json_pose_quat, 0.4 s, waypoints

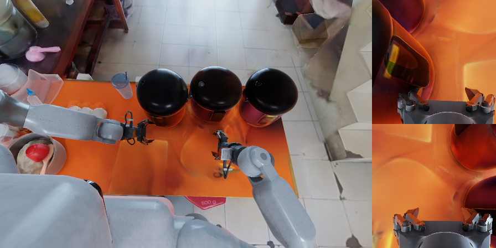R 336 -319 142, 42 27 -87, 90 -1 43, 88. L 411 -11 63, 32 -49 -81, -93 0 -37, 87. Camera 107 -175 931, 38 -1 -92, 3 -100 2
{"right": {"position": [0.336, -0.319, 0.142], "rotation": [0.062, 0.666, 0.699, 0.252], "gripper": 0.088}, "left": {"position": [0.411, -0.011, 0.063], "rotation": [0.045, 0.638, -0.706, 0.304], "gripper": 0.087}}

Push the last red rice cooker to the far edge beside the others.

{"right": {"position": [0.336, -0.320, 0.143], "gripper": 0.089}, "left": {"position": [0.445, -0.013, 0.073], "rotation": [0.027, 0.638, -0.696, 0.327], "gripper": 0.089}}
